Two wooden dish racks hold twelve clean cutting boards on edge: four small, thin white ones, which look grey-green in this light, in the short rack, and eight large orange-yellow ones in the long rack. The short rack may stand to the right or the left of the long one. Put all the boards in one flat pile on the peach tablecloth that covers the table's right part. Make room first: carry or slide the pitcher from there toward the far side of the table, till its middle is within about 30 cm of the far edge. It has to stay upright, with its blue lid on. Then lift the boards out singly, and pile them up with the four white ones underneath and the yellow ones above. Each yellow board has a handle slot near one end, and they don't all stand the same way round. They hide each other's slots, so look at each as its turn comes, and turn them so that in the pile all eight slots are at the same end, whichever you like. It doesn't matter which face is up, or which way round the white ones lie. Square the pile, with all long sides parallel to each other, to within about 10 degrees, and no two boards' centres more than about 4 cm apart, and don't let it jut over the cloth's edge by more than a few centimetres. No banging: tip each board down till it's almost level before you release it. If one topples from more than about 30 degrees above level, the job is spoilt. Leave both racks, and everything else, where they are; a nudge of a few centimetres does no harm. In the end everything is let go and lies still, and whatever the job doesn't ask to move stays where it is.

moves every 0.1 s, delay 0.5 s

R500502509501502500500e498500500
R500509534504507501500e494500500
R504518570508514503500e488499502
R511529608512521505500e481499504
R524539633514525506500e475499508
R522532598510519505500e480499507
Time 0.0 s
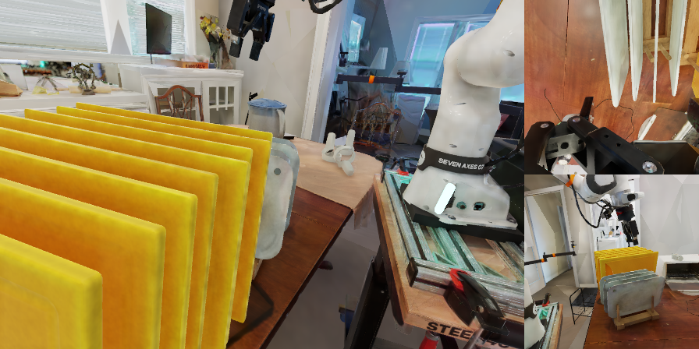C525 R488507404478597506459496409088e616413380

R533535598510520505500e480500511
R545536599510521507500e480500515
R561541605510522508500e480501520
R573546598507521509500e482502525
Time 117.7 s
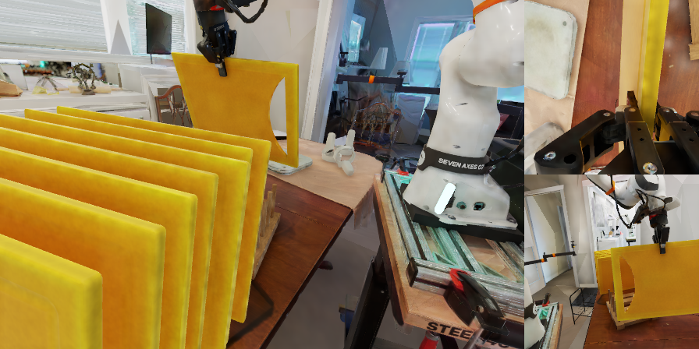C525 R476516435520593531452537420013e576420392

R514515545511500493490
R515515546511500492490
R515516547511500492490
R516517550511501491490
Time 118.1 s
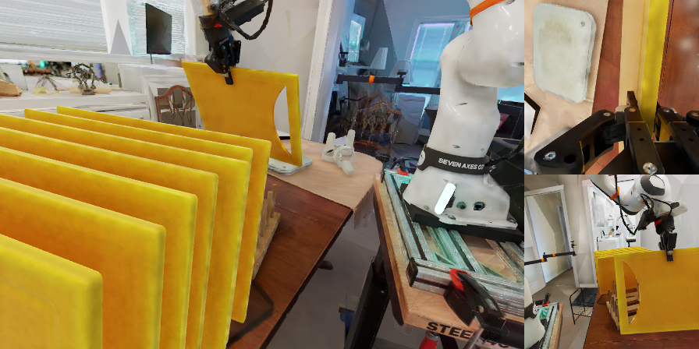C525 R479522445525590536450543425013e573422394

R513513544510500492490
R513514547510500492490
R513514549511500491490
R514515552512501490490
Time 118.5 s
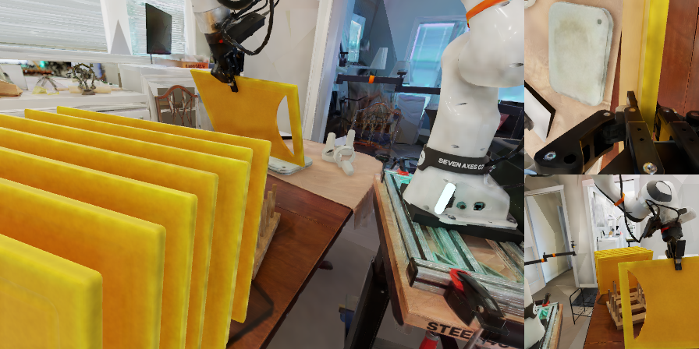C525 R482528456529587540450549429013e569424397

R512512546511500491490
R513513547511500491490
R513514548511500490490
R515516552511501489490
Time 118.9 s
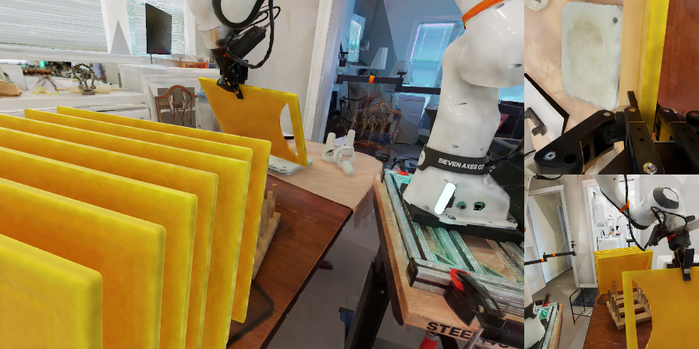C525 R486534466533584543449555434013e565427399

R513513546510500490490
R514515547511500489490
R515516549511500488490
R516518551512501487490
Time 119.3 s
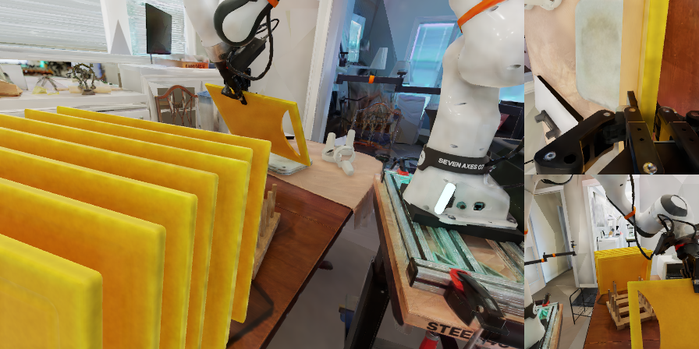C525 R488539476538580547449560439013e561431402

R514514545511500488490
R516517545512500487490
R517519544513500486490
R518522546514500485490
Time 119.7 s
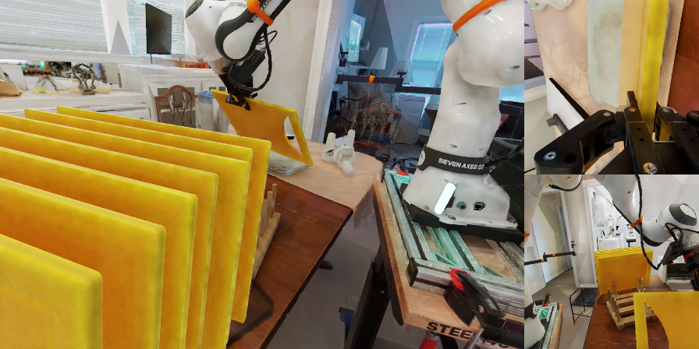C525 R491546486543575550450566444013e556437405

R517517540512500486490
R517522535514499484490
R518526530515499482490
R520532526517499480490
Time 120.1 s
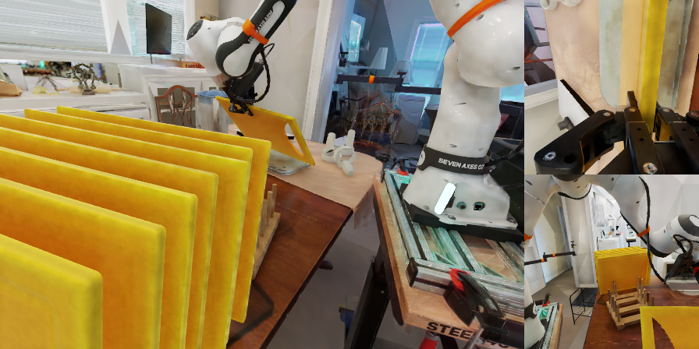C525 R494553496549570553452572450013e550444408

R517524521515499482490
R516524517514499483490
R514524514513499484490
R515523514512499485490
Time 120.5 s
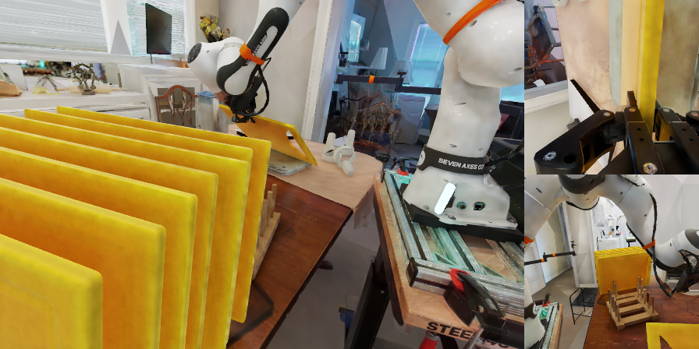C525 R496562503554562558456579456013e544454411

R516523514511499485490
R517520513509499486490
R517517512508500487490
R517514511507500488490
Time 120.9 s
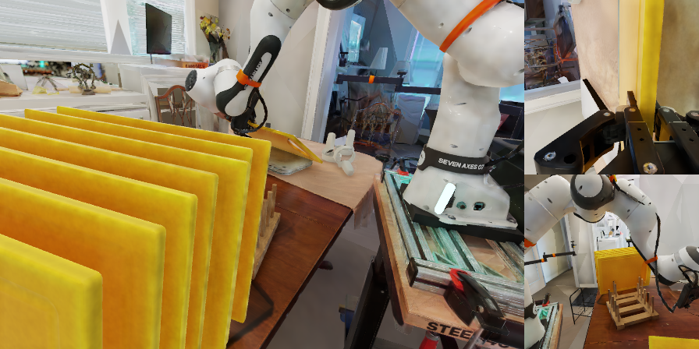C525 R498569506558552563463586464013e539463411

R517513510506500488490
R517512509506500489490
R518513509506500489490
R518513509506500489490
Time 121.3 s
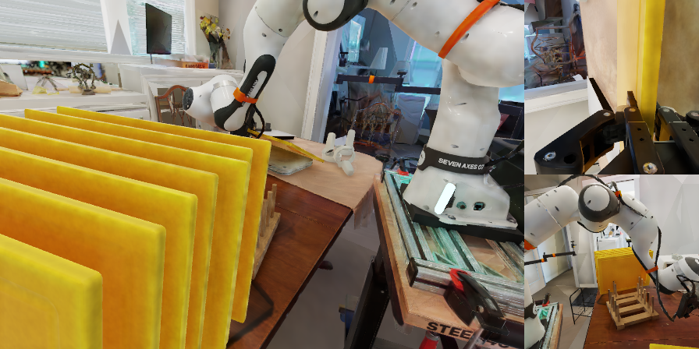C525 R498575507561544566468590470013e536472410

R518512508505499490490
R518509508504499490490
R518507507503500491490
R518506507503500491490
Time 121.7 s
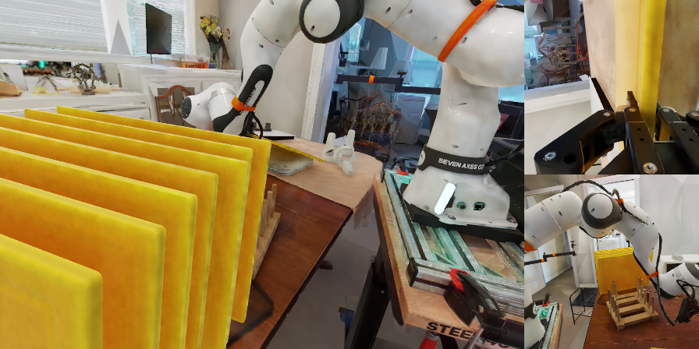C525 R498578508562540567470591473013e534477410

R518506507503500491490
R518505507503500491490
R517504507502500492490
R513502506502500494490
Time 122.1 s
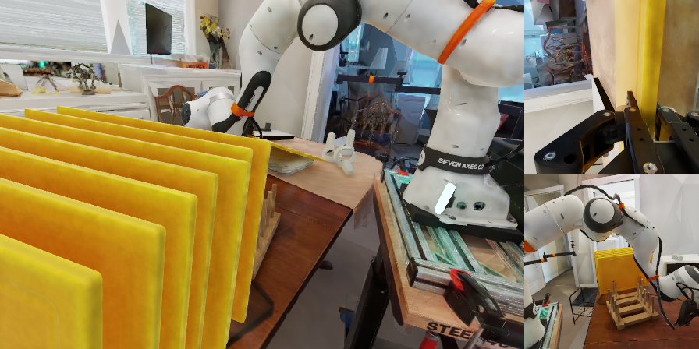C525 R498580508563538568472593475013e534480410

R507498504501500497490
R502496502
R499495500
R498495499
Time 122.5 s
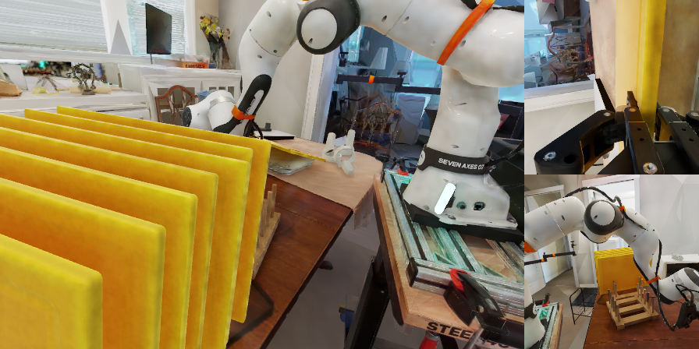C525 R500582509564534569476594476013e533482410

R498496498
R498497498
R498497498
R498498497
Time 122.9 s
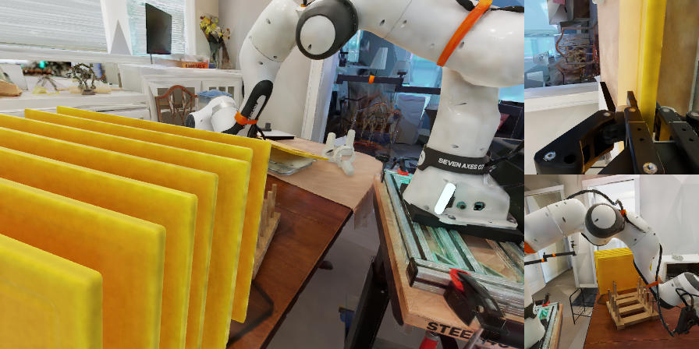C525 R503582510565531569479595477013e533484411

R499498497
R499499497
R500499497
R500500497
R501501497
R501501497
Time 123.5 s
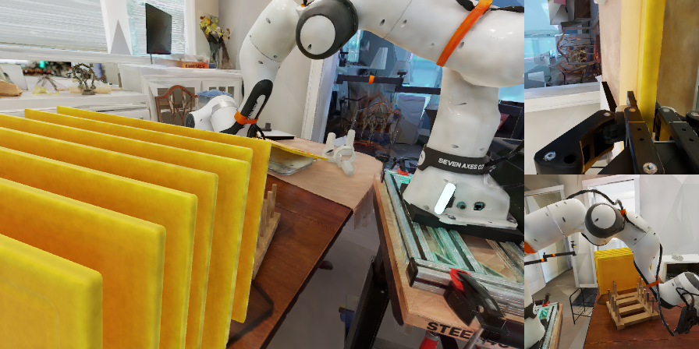C525 R502582511565531569479595478013e533483411

R502502498
R502502498
R502502498
R501501499
